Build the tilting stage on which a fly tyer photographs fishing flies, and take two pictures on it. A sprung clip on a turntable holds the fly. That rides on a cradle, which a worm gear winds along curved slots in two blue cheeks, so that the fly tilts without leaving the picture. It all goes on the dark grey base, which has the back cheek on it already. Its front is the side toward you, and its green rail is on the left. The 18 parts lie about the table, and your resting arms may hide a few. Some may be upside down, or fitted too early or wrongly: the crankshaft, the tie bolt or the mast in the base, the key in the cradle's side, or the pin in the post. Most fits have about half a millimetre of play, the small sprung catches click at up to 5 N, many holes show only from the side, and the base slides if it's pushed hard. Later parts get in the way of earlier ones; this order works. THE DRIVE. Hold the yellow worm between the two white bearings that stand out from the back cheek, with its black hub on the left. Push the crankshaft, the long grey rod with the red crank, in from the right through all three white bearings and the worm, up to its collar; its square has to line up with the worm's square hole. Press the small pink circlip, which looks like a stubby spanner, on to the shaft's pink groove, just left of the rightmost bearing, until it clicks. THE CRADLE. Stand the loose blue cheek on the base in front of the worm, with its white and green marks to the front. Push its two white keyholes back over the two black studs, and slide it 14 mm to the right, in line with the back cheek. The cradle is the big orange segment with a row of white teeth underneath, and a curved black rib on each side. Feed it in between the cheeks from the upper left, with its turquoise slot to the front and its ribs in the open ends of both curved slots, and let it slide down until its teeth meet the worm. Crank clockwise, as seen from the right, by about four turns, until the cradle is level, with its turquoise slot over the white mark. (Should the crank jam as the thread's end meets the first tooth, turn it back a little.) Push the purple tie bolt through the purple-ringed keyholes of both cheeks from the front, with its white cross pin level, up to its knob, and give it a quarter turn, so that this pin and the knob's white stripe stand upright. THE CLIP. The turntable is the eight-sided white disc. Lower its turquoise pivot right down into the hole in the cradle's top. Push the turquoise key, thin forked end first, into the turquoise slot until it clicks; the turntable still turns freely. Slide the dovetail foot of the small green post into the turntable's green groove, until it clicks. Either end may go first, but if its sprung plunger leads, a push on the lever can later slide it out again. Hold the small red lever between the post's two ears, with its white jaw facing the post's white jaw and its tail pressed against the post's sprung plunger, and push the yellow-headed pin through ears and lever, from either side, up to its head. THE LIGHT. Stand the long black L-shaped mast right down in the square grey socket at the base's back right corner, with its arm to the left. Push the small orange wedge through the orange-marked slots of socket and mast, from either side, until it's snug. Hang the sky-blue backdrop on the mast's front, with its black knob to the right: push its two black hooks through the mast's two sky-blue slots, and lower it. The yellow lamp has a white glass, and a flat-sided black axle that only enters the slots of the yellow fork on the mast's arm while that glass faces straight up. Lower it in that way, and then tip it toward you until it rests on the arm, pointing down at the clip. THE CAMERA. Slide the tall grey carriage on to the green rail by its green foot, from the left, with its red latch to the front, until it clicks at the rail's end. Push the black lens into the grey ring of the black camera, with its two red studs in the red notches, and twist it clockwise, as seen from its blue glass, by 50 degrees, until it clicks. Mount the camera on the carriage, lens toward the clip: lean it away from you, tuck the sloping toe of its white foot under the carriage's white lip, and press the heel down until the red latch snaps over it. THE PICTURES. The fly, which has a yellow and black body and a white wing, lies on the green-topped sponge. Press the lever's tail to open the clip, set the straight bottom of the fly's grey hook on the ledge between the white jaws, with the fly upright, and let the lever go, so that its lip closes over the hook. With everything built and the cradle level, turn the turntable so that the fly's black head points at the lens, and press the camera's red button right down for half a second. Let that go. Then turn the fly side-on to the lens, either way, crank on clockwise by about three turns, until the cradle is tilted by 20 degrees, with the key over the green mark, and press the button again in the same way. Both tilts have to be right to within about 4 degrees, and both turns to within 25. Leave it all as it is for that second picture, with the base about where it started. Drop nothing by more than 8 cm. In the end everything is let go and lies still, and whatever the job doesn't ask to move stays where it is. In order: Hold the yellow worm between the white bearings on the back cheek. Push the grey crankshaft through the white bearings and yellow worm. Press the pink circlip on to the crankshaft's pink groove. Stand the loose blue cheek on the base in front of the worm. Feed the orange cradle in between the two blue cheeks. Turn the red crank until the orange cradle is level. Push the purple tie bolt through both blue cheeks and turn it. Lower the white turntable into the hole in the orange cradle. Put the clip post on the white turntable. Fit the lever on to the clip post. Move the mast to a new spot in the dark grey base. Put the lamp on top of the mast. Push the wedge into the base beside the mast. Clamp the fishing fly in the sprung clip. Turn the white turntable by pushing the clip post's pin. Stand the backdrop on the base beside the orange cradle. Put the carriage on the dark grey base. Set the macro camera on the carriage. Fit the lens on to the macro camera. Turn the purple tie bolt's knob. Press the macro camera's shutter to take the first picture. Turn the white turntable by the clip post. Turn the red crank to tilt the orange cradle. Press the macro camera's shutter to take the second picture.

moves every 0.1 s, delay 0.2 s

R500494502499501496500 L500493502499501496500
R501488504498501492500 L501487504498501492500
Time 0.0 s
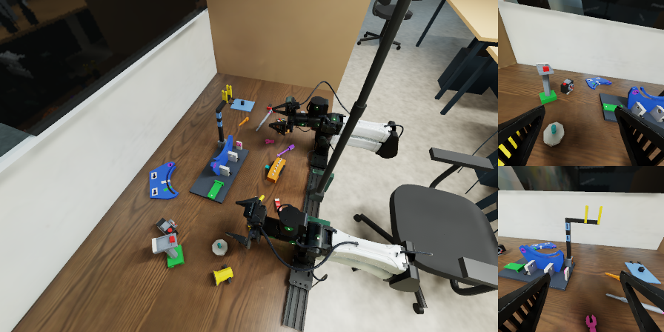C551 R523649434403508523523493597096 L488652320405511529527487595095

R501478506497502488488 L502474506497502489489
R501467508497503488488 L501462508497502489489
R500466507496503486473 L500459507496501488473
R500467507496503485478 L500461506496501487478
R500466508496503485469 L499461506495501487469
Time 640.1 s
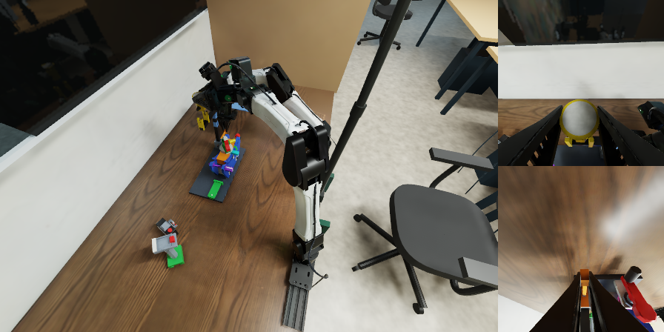C551 R470687452496596471595496471011 L457605411407526527529504596045

R499499499
R499499498
R499499498
R499499498
R499499497501501500490
R499499497
R498499497
R497497497
R497497497
R497497497
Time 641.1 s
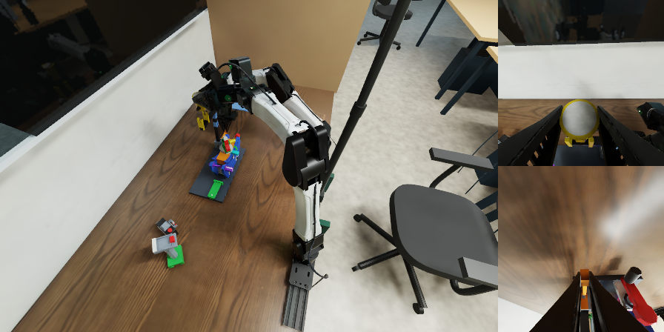C551 R471687451496596471595495470011 L457605411407526527529504596045

R498497498
R498497498
R498497497
R497496497
R497496496
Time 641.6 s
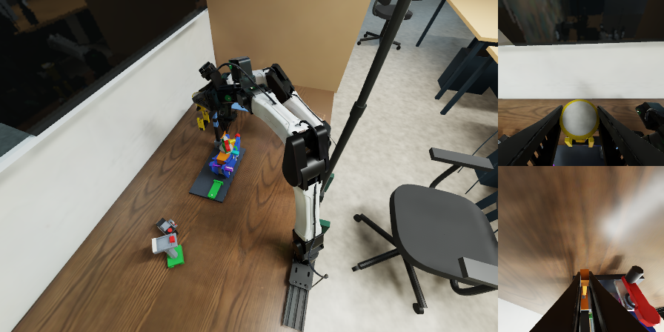C551 R470688450496596471595495470011 L457605411407526527529504596045

R497496496
R497496495
R497496494
R497496493
R498496495
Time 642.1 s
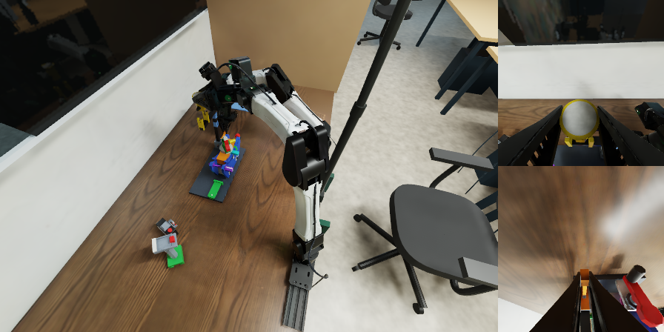C551 R470688450496596471595495469011 L457605411407526527529504596045

R499496497
R500496499
R500496499
R500496499
R500495499
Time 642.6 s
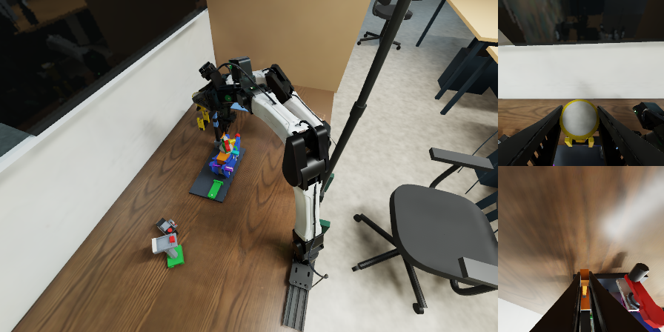C551 R470688449496596471595495469011 L457605411407526527529504596045

R500495499
R499494499
R499494499
R498494499
R498495500
R499496501
R499497502
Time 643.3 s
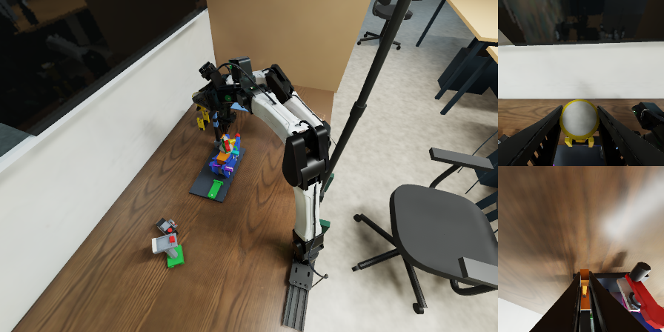C551 R469687448496596472595496470011 L457605411407526527529504596045

R500498502
R500499502
R500499502
R500500502
R500500502
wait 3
R500499499
R499499497
R499499496
R498499495
R498499492
R497499490
R497499487
R497500485
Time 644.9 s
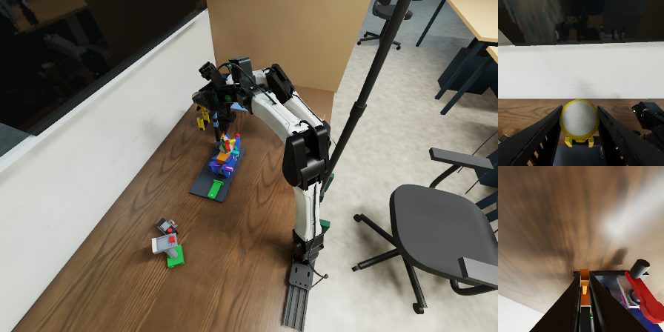C551 R469687447495596472595496470011 L457605411407526527529504596045

R496500485
R496500485
R497500487
R497500488
R497500489
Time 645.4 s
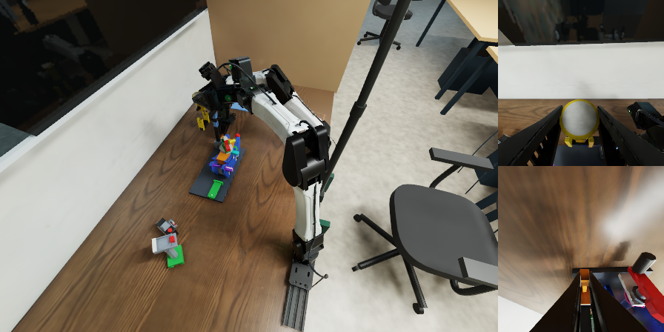C551 R468687444495596473595496469011 L457605411407526527529504596045

R497500489
R497500489
R497500489
R497500490
R498500490
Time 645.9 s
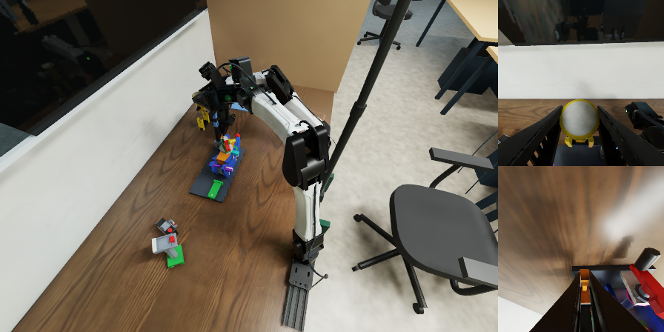C551 R468687442496596473595496469011 L457605411407526527529504596045

R497500490
R497500489
R497500489
R497500490
R498500490
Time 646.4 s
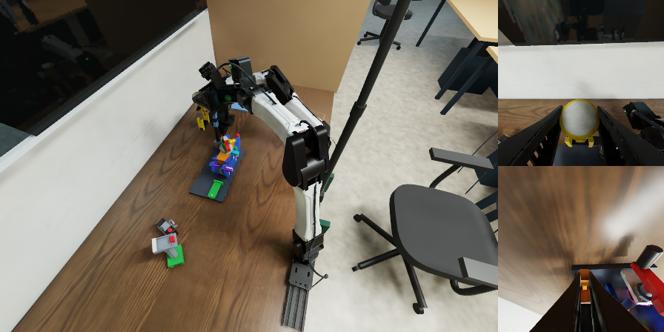C551 R467687441496596473595496469011 L457605411407526527529504596045

R498500491
R498500492
R498500492
R498500492
R498500493
R499500494
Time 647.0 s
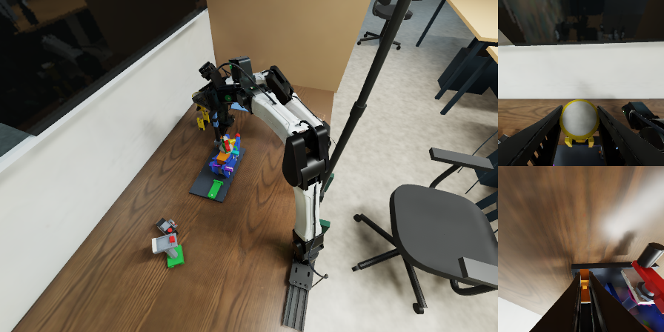C551 R467687441496596474595496469011 L457605411407526527529504596045

R499500496
R500500497
R500500497
R500500497
R500500498
R500500498
R500500498
R500500498
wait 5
R500500498
R500500497
R500500497
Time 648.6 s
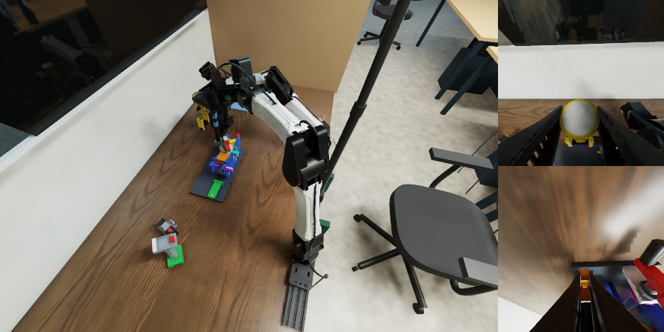C551 R467687440495596473595496469011 L457605411407525527529504596045

R499500496
R499500495
R499500495
R499500495
R499500495
R499500495
R499500495
R499500495
R499500496
R499500496
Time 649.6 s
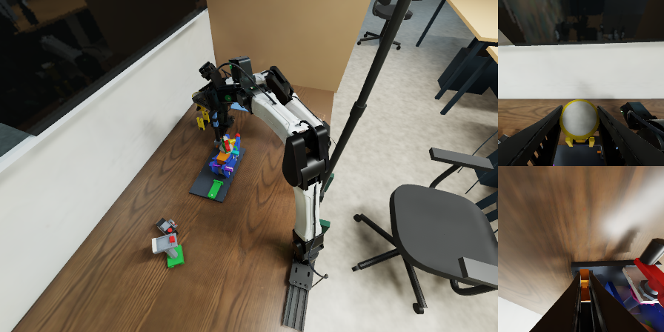C551 R467687439495596473595496469011 L457605411407525527529504596045

R499500497
R499500497
R499500497
R499500497
R499500497
R499500497
R499500497
R499500497
R499500497
R499500497
R499500497500499500490
R498500497500498500490
R498500496500499500490
R497500496500500501490
R497500496
R498500496499499500490
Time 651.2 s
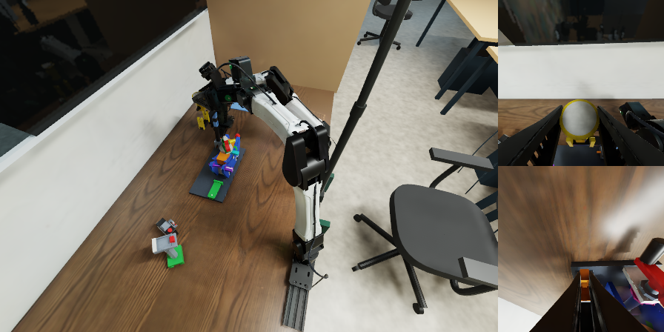C551 R466687439496597474595496469011 L457605411407525527529504596045

R498500496
R497500497
R497500497
R497500497
R497500498
R497500498
R497500498
R497500499
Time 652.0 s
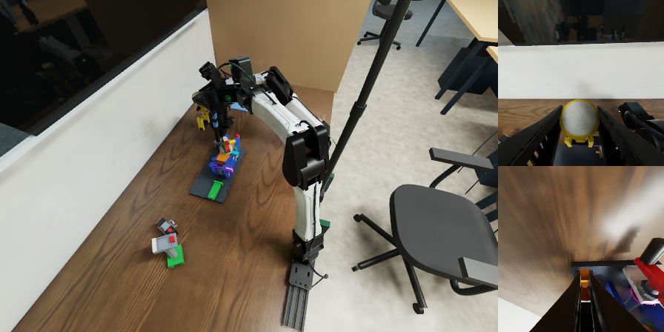C551 R466687438496597475595496470011 L457605411407525527529504596045

R498500501
R498500501
R498500502
R499499501
R499500502
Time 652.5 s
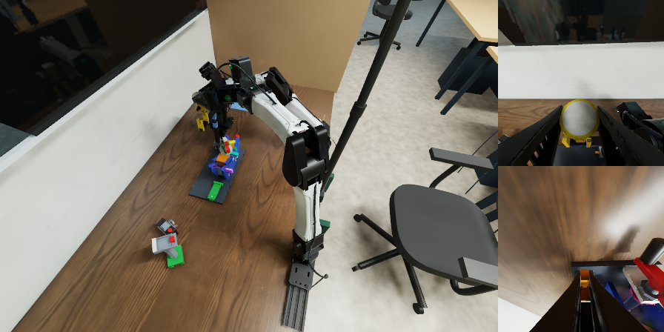C551 R466687437496597474595496470011 L457605411407525527529504596045

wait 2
R500500501
L501499499
R500500500500500500514
R500500500500500500513
R500500501500500500510
R504504507504501498500
R504504507504501498500
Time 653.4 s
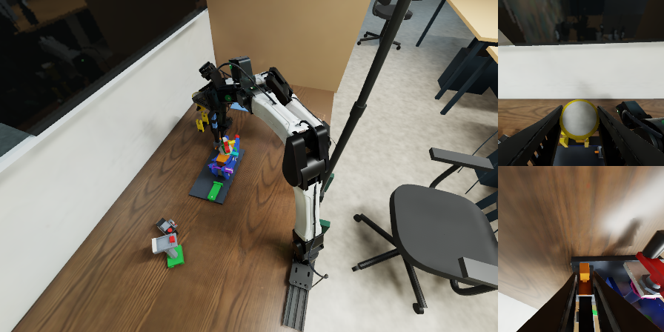C551 R465686435495595471596496471023 L457605411407525527529504596045

R504504507504501498500
R505497510504501498500
R505491512504501498500
R504477515504501499500
R504468519504501500500
R503468521504498506500
R504472524504495511500
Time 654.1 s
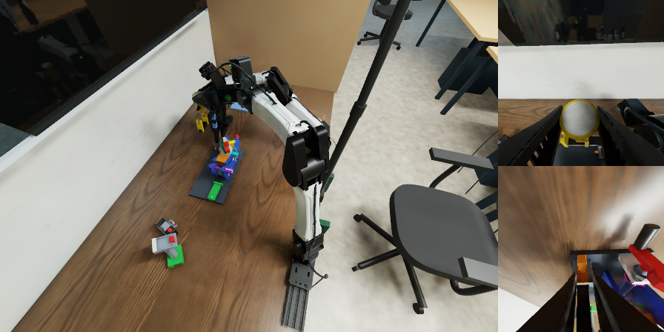C551 R465679435495595469596495472023 L457605411407525527529504596045

R507475524504491515500
R509472527505490518500
R511475526506489519500
R512480523506489518500
R512485521507488518500 L499503499
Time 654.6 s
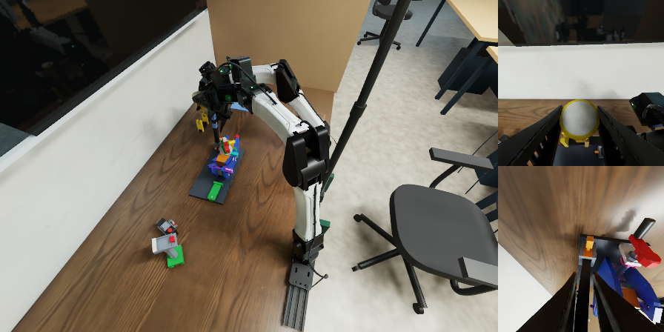C551 R464669435478591466597517484023 L457605410407525527529504596045

R512488520507488518500 L498505498
R513489520508489518500 L498507497
R513489520509489518500 L497509497
R512489519510490518500 L497511497
R512490519511490518500 L497512497
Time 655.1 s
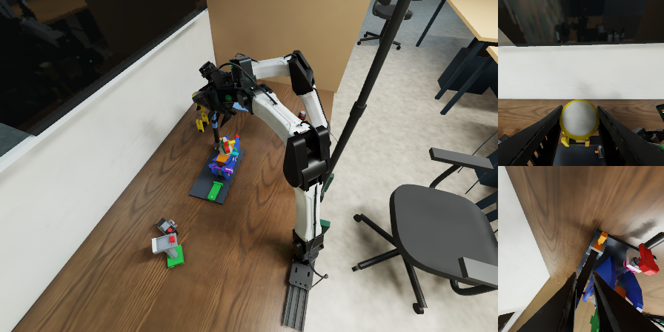C551 R464662436459583462589545503023 L457605410407525527529503596045

R512491518511490518500 L497512497
R512492518512491518500 L497512497500500499490
R512492519512491518500 L496512497
R512493518513492518500 L496512497
R511493518513492518500 L495512496
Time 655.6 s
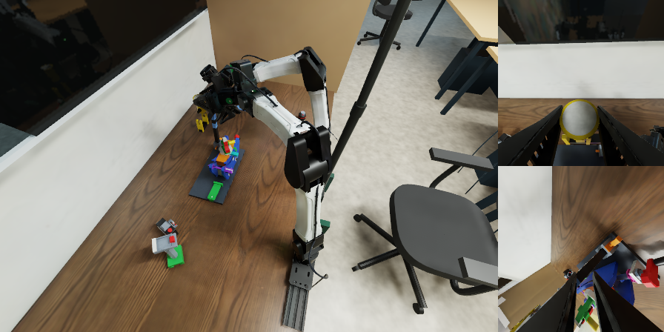C551 R465657436443572460570568522023 L458607409407525527529503596045

R511494518514493517500 L495512496
R511494518514493517500 L495510496
R511494518515494518500 L495508497
R510494518515494518500 L495507497
R510495517515495517500 L494506497
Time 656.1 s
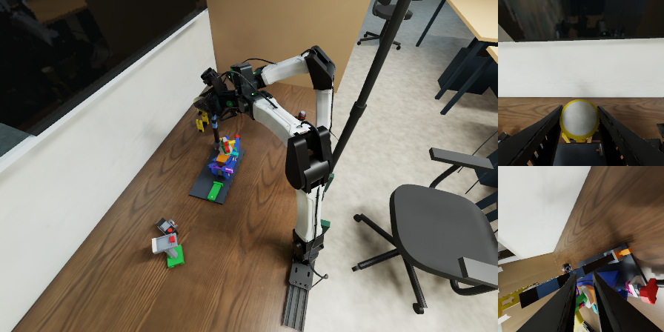C551 R466652436431559458544580541023 L458609409407525527529503596045

R510495517516495517500 L494506497
R511495517516496517500 L494506497
R510495518516497518500 L495506498
R510495518516497517500 L497504499
R510496518517497516500 L499502500
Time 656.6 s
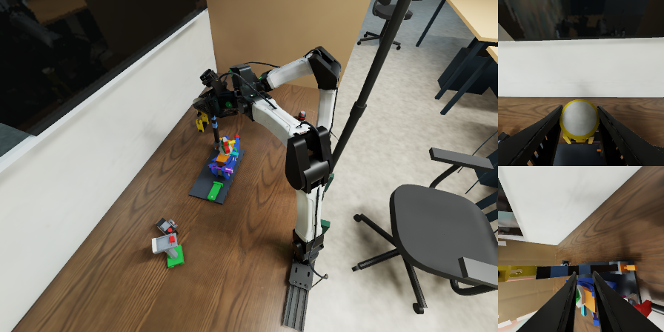C551 R467647435422544456513581558023 L457610408407526527529503596045

R509495517517498517500
R509494517518498518500
R509495517517499517500
R509495518517500517500
R509495518517500517500
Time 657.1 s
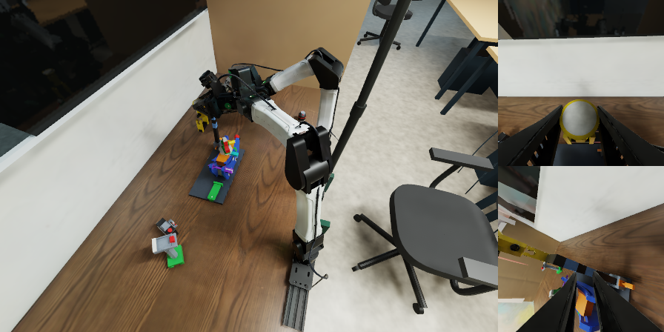C551 R469643435417531453485568571023 L456611408407526527529503596045

R509496518517500516500
R508496518518501516500
R507497518518501516500
R507498518517502516500
R506499519517502516500
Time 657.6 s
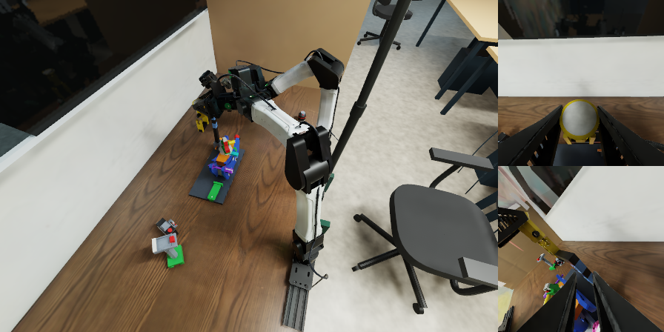C551 R470637435416518450461545581023 L456611408407526527529503596045

R506502519516503515500
R505504519516503514500
R504508520514504511500
R502512520510505507500
R501511521509506507500
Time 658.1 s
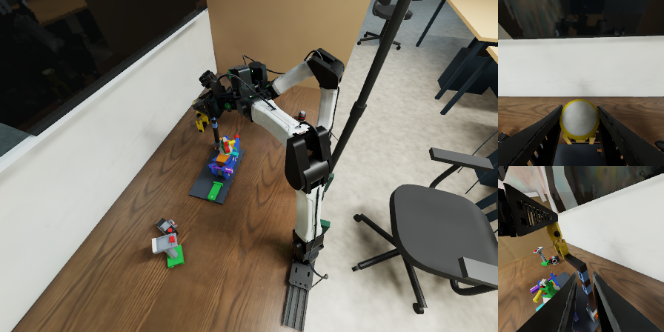C551 R472631435417506445446513583023 L456611408407526527529503596045

R501510521509507507500
R500510522507507505500
R500510522506508504500
R499510522505508504500
R498510522503509502500
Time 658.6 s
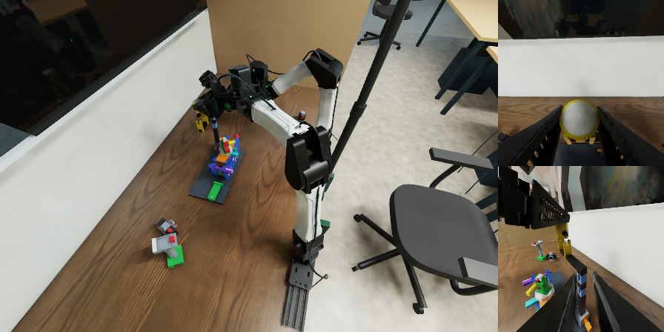C551 R473629435418502442442495581023 L456611408407526527529503596045

R498512522501509500500
R497513523499510498500
R497513523499510498500
R497513523498510497500
R497513523498510497500
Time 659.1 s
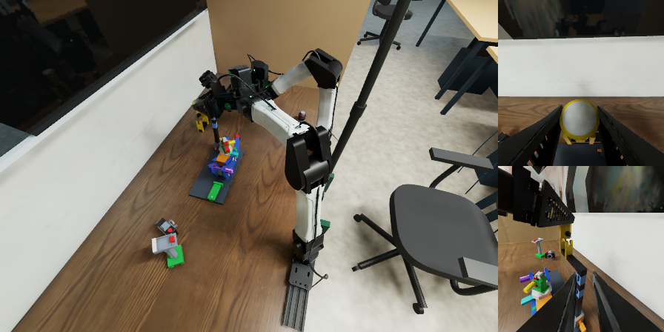C551 R474628434419501441441489580023 L456611408407526527529503596045

R497511518498509497500
R497508512499507498500
R497504508499505499500
R498502505500503500500
R499502503
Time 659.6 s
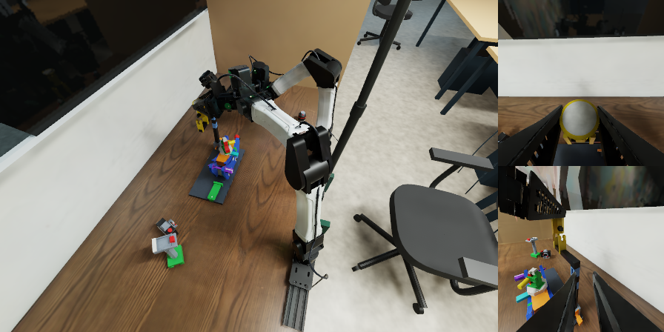C551 R473631439415502447447491584023 L456611408407526527529503596045

hold
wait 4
L499500499
L499501498501499500490
L499501498
L499502498
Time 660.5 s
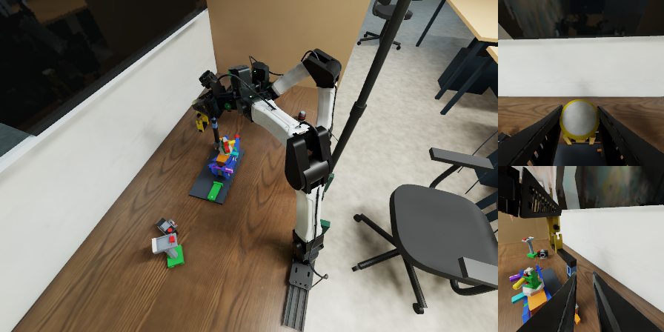C551 R473632440414502448448491585023 L456611408407526527529503596045

L499501498
L499502498
L499502499
L500503499
L500504500
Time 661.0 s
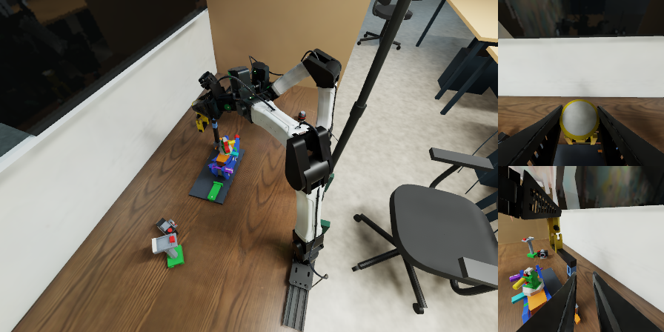C551 R473632440414502448448491585023 L456611407407526527529502596045

L500503500
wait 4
L500501500
L501502500
hold
hold
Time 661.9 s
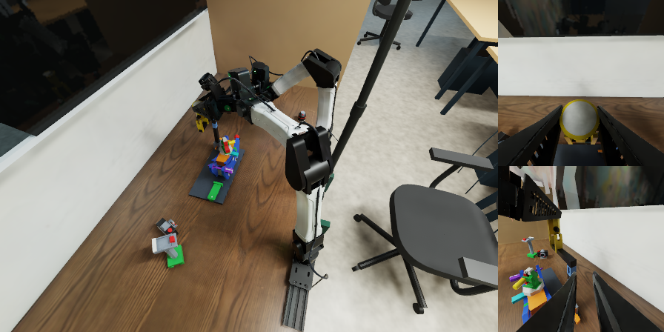C551 R473632440414502448448491585023 L456612407407526527528502596045

L501500501
hold
L501501502
L501501502
L501502502
L501503502
L501503502
L501504502
L502504502
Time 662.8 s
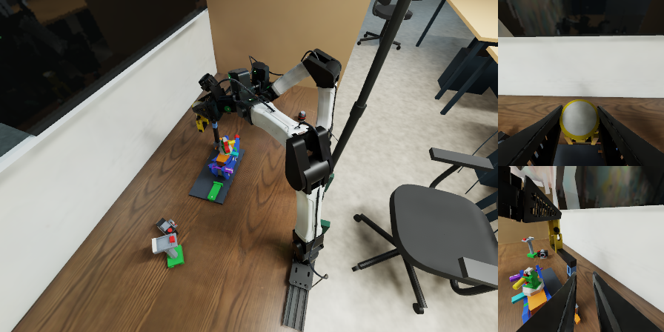C551 R473632440414502448448491585023 L456613407407525527528502596045

L501504502
L501504502
L502503502
L502504502
L502504502
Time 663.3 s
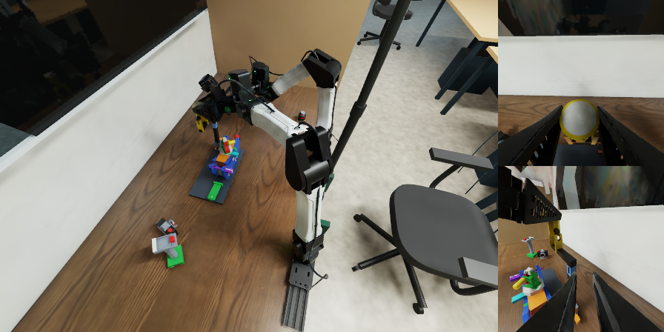C551 R473632440414502448448491585023 L456613407407525526528502596045

L501504502
L502504502
L502505502
L502506502
L502508502
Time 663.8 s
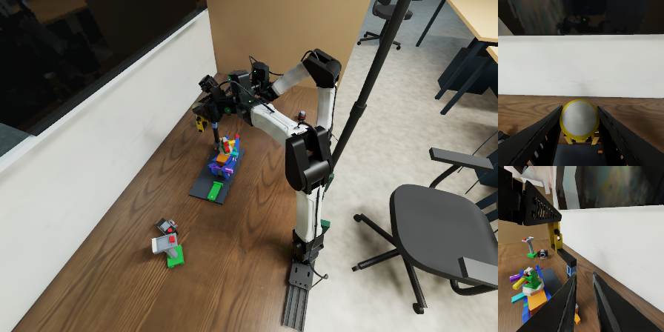C551 R473632440414502448448491585023 L456614407407525526527502596045

L502508502
L502508503
L502508503
L502508503
L502508503
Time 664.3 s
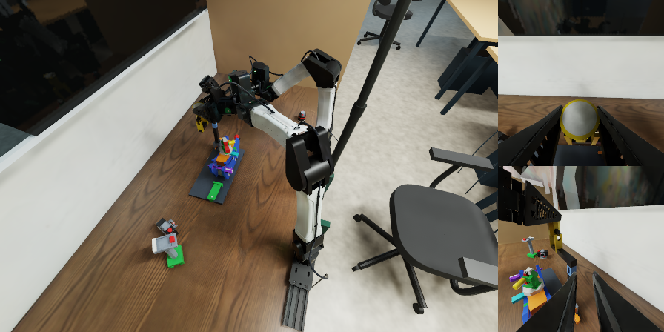C551 R473632440414502448448491585023 L456614407407524526527501596045

L502508503
L502508503
L501507502
L501507502
L500507502
L500507501
L500507501
L500506501
L500506501
L500506501
L500506501
L500506501
L500506501
L500505501
L500505501
L500505501
L500505501
L500505501
L499505500
L499504500
L500504501
L500504501
L500504501
L499504501
L500504501
L500504501
L500504501
L500503501
L500501501
L500500501
L500498501
L500498501
L500498502
L500498502
L500498502
L500498502
L500497502
L500499503
L500500503
L499501502
L499502502
L499503502
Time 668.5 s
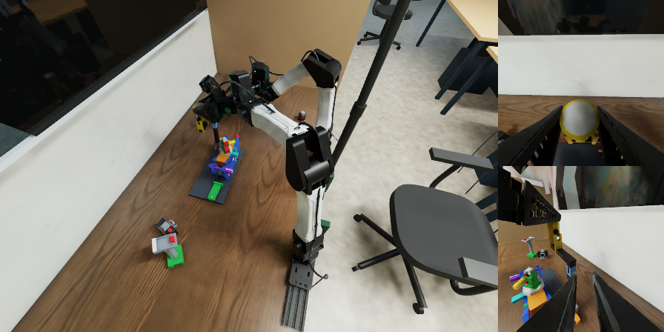C551 R473632440414502448448491585023 L456614407407525526528502596045

L499504502
L500505502
L500505502
L500505502
L500505502
L499505502
L499505502
L500505502
L500504502
L500504501
L499504501
L500504501
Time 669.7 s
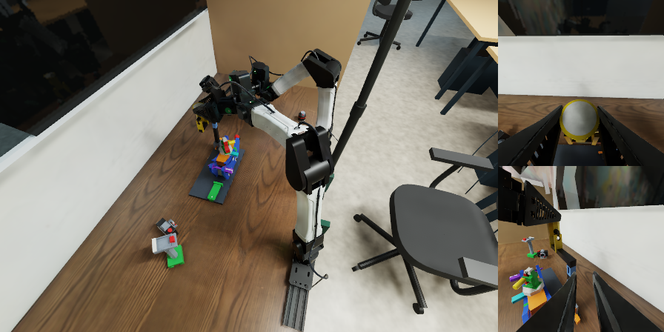C551 R473632440414502448448491585023 L456614407406524525527501596045

L500504501
L500504501
L500503501
L500502502
L500501502
L500499502
L500499502
L500498502
L501498502
L501498503
L501498503
L501498503
L501498503
L501498503
L501498503
L501498503
L501498503
L501498503
L501498503
L501498503
L501498503
L501498503
L501498503
L501498503
L501498503
L501498503
L501498503
L501498503
L501498503
L501497503
L501497502
L501496501
L501495501
L501495501
L501495501
L501495501
L501495501
L500495501
L500495501
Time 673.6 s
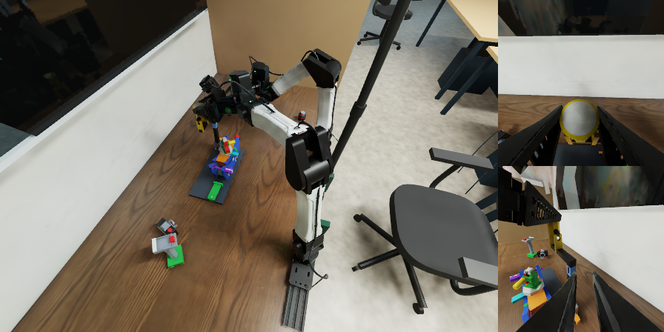C551 R473632440414502448448491585023 L456614407406525525527502596045

L500495500
L500495500
L500495500
L500496500
L500496501
L500496501
L501496501
L501496501
L500497500
L500497500
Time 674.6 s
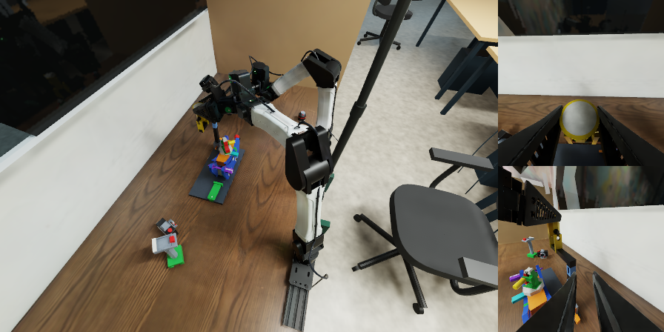C551 R473632440414502448448491585023 L456614407407525525527503596045

L501497500
L501497500
L500497500
L500497500
L501497500
L500497500
L500497500
L500498500
L501498500
L501498500
L500497500
L500497499
L500497500
L500497500
L500497500
L500497500
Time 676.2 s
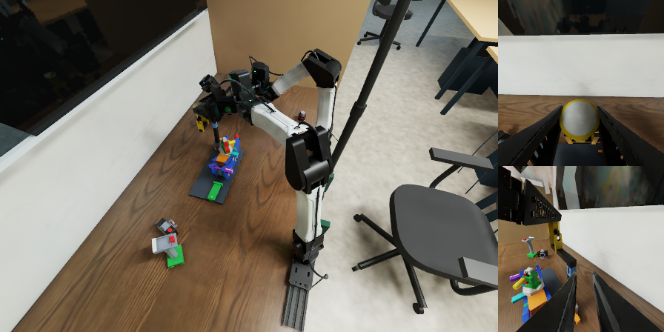C551 R473632440414502448448491585023 L456614407407526526528502596045

L500497499
L500497500
L500497500
L499497500
L499497500
L499495498501498502490
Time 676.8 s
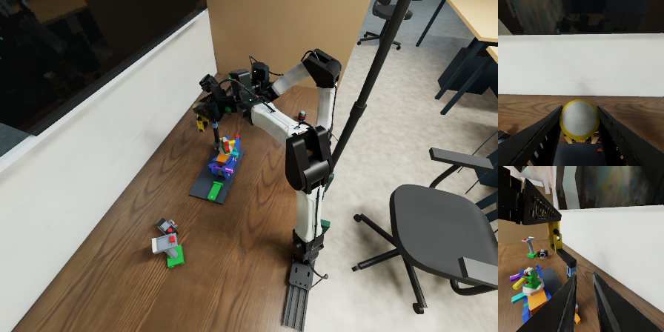C551 R473632440414502448448491585023 L456614408408527527529502596045

L500493497501497502490
L500493497501498502490
L500493497501498502490
L500494498
L500494498
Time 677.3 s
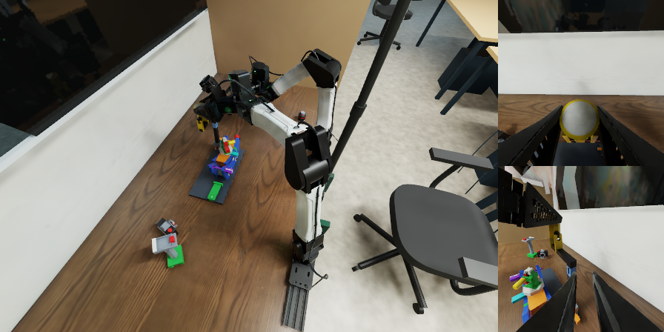C551 R473632440414502448448491585023 L456615408407527527528502596045

L500495499
L500496499
L500497499
L500498500
L500498500
